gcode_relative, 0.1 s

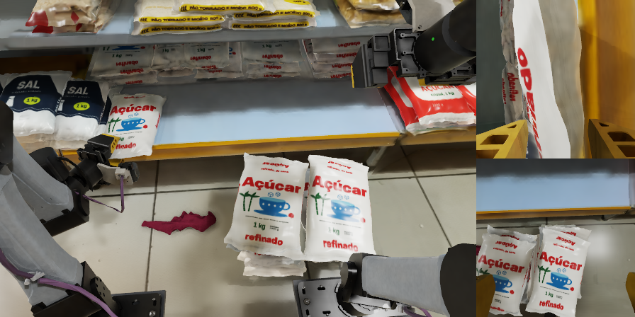R 272 -273 309, 46 1 -89, -1 -100 -2, 92. L 375 262 28, 87 -41 -26, -28 2 -96, 39. Camera -49 -7 603, 54 -4 -84, -7 -100 1

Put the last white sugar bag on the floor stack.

T1 G91 G1 X0.0 Y0.0 Z0.0 A0.0 B0.0 C0.0 S93.0
T2 G91 G1 X0.0 Y-2.4 Z28.9 A1.8 B-5.7 C-1.0 S0.0
